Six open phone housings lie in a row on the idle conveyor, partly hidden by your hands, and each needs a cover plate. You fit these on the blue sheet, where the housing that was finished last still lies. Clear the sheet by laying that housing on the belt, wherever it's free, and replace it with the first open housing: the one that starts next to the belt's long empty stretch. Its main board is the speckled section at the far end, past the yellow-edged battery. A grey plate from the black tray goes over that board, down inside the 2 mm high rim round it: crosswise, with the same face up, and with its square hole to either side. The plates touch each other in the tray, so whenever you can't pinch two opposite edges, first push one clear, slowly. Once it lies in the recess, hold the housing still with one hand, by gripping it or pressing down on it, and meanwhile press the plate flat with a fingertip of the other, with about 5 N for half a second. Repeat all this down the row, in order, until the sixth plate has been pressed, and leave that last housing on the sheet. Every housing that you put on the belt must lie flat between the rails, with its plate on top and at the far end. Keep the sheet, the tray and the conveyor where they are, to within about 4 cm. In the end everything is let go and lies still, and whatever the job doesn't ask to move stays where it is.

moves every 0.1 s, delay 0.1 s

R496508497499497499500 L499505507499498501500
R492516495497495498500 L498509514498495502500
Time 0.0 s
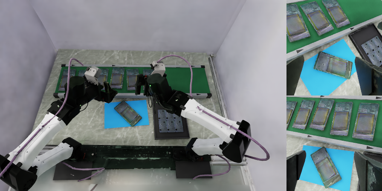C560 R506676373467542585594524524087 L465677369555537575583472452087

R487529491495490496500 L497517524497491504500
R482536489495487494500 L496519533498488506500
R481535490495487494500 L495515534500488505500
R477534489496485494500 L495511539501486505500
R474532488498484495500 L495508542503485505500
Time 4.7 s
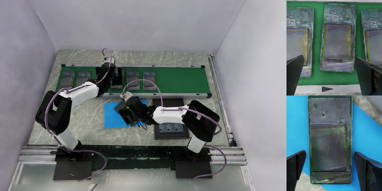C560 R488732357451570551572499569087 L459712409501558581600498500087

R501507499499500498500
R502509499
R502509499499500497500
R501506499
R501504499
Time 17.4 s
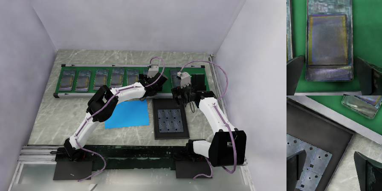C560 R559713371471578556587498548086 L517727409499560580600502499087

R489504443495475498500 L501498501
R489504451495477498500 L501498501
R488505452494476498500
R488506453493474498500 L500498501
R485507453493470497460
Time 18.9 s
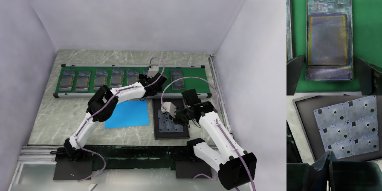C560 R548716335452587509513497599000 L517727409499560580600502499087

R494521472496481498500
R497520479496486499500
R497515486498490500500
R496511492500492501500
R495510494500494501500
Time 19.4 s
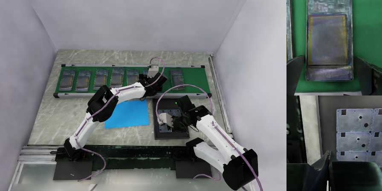C560 R548723329454589499498500600000 L517727409499560580600502499087

R496510495500495501500
R497508495500496501500
R497507495500497501500
R498508495499497501500
R498508495499497501500
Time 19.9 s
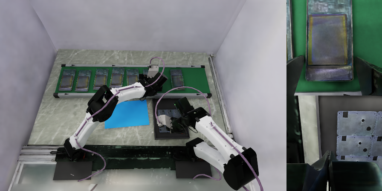C560 R547726329454589499496499600000 L517727409499560580600502499087

R498506495499497501500
R498504495499497501500
R498502495499497501500
R498501495499497501500
R499501494498497500500
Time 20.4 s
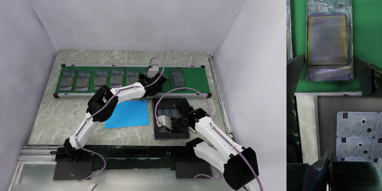C560 R547728329454589499496499600000 L517727409499560580600502499087

R499501494498497500500
R499501494498497500500
R499501494498497500500
R500501495
R500501495
R500501495
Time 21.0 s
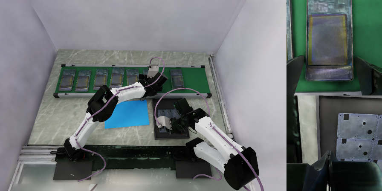C560 R547728329453588498493499600000 L517727409499560580600502499087

R500501496
R500500497
hold
hold
hold
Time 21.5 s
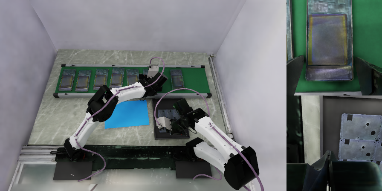C560 R547728327454589496493500600000 L517727409499560580600502499087

hold
hold
R501504502501502501500 L501499500500500500476
R502508503501503501500 L501499500500500500476
R503513504501504501500 L501499500500500500482
R502513507503505501500 L500500500500500500483
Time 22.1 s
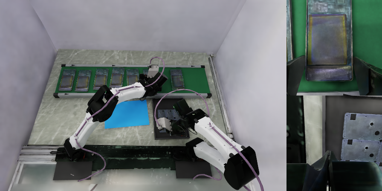C560 R548730326454589494493503600000 L517727409499560580600502499080

R500511510504505502500 L500491500500500500483
R499510511505504502500 L500482500
R499506512505504502500 L498468496
R498502511504504502500 L496457492
R498499511504503502500 L494457490
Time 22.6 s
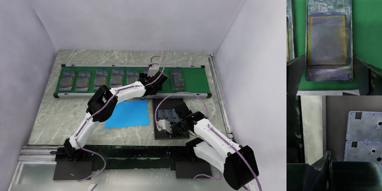C560 R548734326454589495494502600000 L516723409499561580600503499080

R499499510504503501500 L489462479501499499490
R499499509503503501500 L484470469
R499500508503503501500 L478482458500498499490
R500500507503503501500 L481494466
R500500505 L480500468500496501490
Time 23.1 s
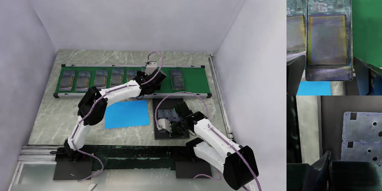C560 R547734327453588498496500600000 L512710398502561579600501497080

R501500503 L477505469501495501490
L469509461501494502490
L476504471502495501490
L480497473504494499490
L479497473505494499490
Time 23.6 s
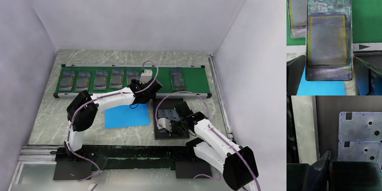C560 R547734328452588500497498600000 L506711386501563578600501497080

L471503465504493500490
L476504472503494501490
L477502473503494501490
L474503472503493501490
L466509463503493503490
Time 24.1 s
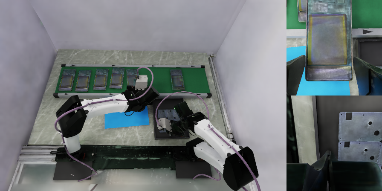C560 R547734328452588500497498600000 L500710373502562579600498500081

L470509470502494504490
L470510471503494504490
L469512472503493504490
L463518465503493505490
L469515472502494506490
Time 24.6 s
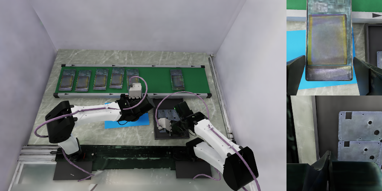C560 R548734328453588500497498600000 L493711362501562578600497501081

L471520475503494505490
L470526479503494505490
L467533476504494506490
L473527481504495506490
L480522491505495504490
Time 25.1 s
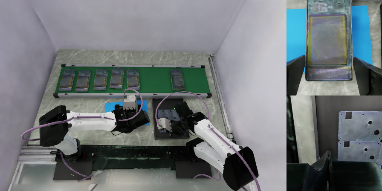C560 R548734328453588500497498600000 L487719351500564577600498502081

L483520498505495504490
L482524500505495505490
L483523500505496505490
L486522501505496505490
L487522502505497506490
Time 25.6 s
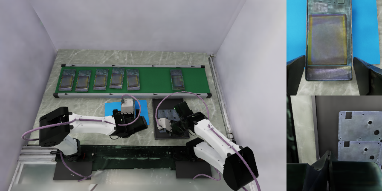C560 R548734328453588500497498600000 L486723349500564577600495504081

L487522503505497506490
L486520503505497507490
L485520503505497507490
L486519503505497507490
L485520502505497508490
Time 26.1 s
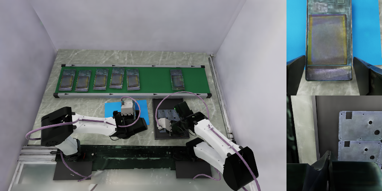C560 R548734328453588500497498600000 L486726349500563577600494505081

L485518502504498508490
L484516502504498508490
L484514502504498508490
L484513502504498508490
L483512502504498508490
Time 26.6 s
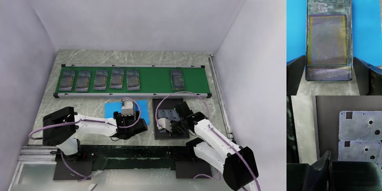C560 R548734328453588500497498600000 L486728349500563578600494505081

L483512502504498508490
L484511502504498508490
L490507502503498506490
L496502502503499503490
L499498501
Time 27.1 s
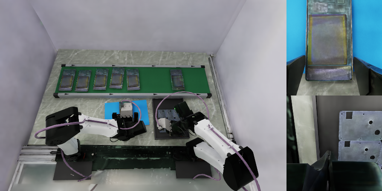C560 R548734328453588500497498600000 L482731349494560579600501506080

L500498501
hold
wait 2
R500500503 L500504499
R500500506 L500508500
R499500509 L500511500
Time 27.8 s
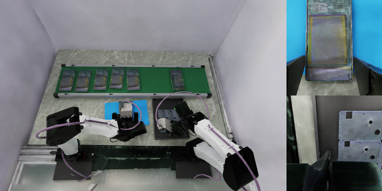C560 R548734328453588500498499600000 L482731350494559580600501507080

R498499512 L500515499
R497498516 L500512500
R497498519503498500500 L501507500
R497498521505498500500 L502503500
R497498524506497500500 L501503500
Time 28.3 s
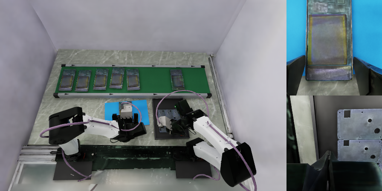C560 R548734329452588496500505600000 L482734350494559580600501507080

R497498527508497500500 L501503499
R498498530508497500500 L500503499
R497498531510497500500 L500503499
R498498533510497500500 L500503499
R497499534512497500500 L500503499
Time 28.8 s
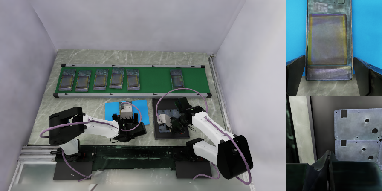C560 R548734330452588492500510600000 L482734350494559581600501507080

R498499536512497500500 L500503499
R497499537513497500500 L500503499
R497499539513497500500 L500502499
R497499540514497500500 L500502499
R497499541514497500500 L500502499
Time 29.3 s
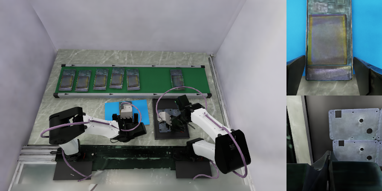C560 R548734332452587490501512599000 L482734350494559581600501507080

R498499538514497499500 L500502499
R498499535514496499500 L500502499
R498492532514497499500 L500502499
R498486531514497499500 L500502499
R498480530514497499500 L500502499
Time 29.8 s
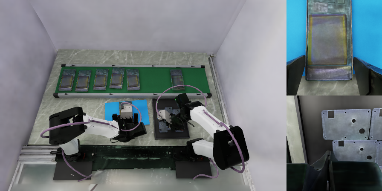C560 R548734336452588493500508600000 L482734350494559581600501507080

R498476525511498500500 L500502499
R497473519509500500500 L500502499
R497472512506502500500
R497478507503509499540 L500502499
R496484505502516498540 L500502499
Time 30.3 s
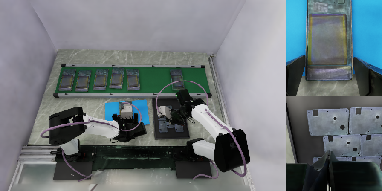C560 R548727341453588501501499600006 L482734350494559581600501507080

R494489503500523497540
R492492503500527497523 L500502499
R491494505500530497519 L500502499
R492496506501532497511
R492498506501533497500 L500501499
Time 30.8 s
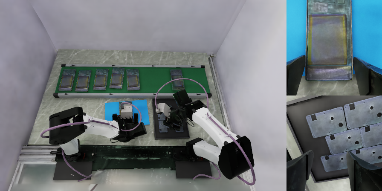C560 R546725339460591512531501595060 L482734350494559581600501506080

R492498506501534497500 L500501499
R492498507501535498500 L500501499
R492497508501535498500 L500501498
R492497508501535498500 L500501498
R491497508502535499500
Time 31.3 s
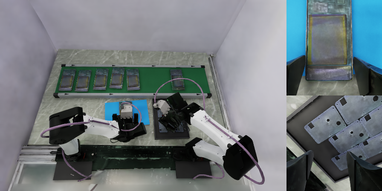C560 R544725338473594521562500578060 L482734350494559581600501506080

R490496508502535499500
R489495510502534499500
R488494511502534500500
R487492512503534500500
R486489512503534501500
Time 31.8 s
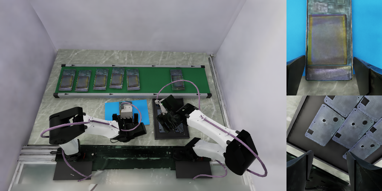C560 R542726336486596526586499551060 L482734350494559581600501506080

R486489511503534501500
R488490509502534500500
R489491507502534500500
R490493506502531500500
R491494507502529500500
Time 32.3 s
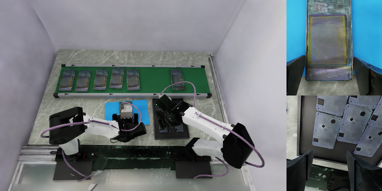C560 R539726336495596527598499521060 L482734350494559581600501506080

R493499508503521500500
R494501508503514500500
R494503509504508500500
R494504508505505500500
R495506508505503500500
